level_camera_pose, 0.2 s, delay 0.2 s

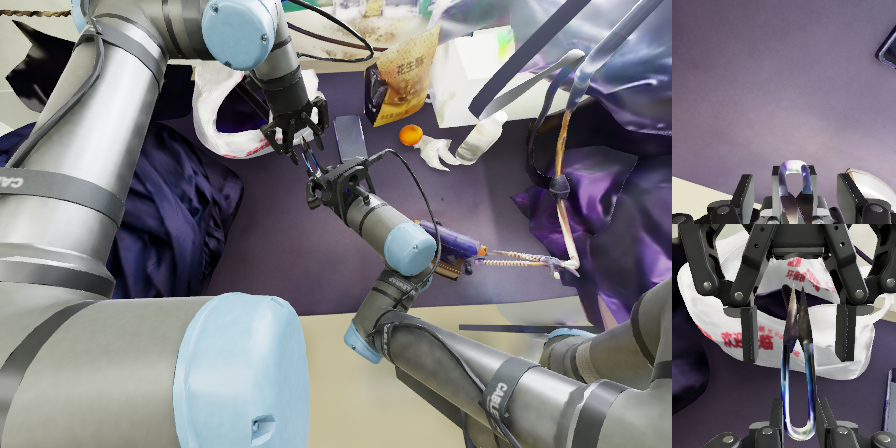R -19 578 315, -51 47 72, 82 0 58, 25. L -39 544 342, 25 90 -34, 82 -1 58, 60. Camera 745, 4 95 32, 100 -4 0
R495644329449547572582500558025 L490636336525590466582499558060

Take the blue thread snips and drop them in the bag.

R495644329449547572582500558000 L491637335525591466582499558016
